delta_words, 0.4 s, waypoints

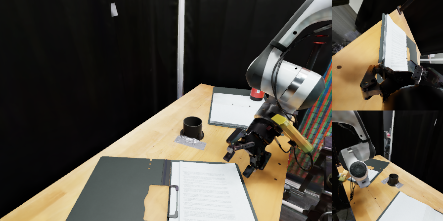R 203 414 370, -61 65 -45, -74 -67 5, 88. Camera 474, 0 50 87, 100 1 0

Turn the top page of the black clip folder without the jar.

R left 2 down 38 tipleft 1 close 1
